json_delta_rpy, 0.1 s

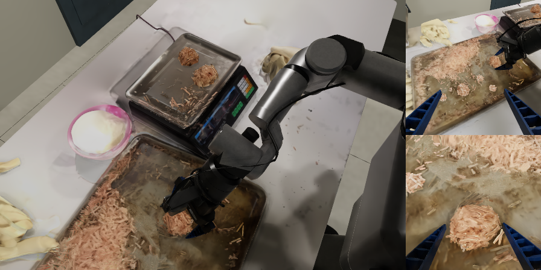R 422 193 14, 28 50 -82, 87 -49 0, 92. L 243 414 269, 75 -31 -58, -37 -93 1, 101. Camera 288 341 770, 24 -46 -86, -87 -48 2

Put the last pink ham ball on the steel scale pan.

{"right": {"rotation": {"roll": 0.1, "pitch": 0.0, "yaw": 0.1}, "grip": 0.86}}
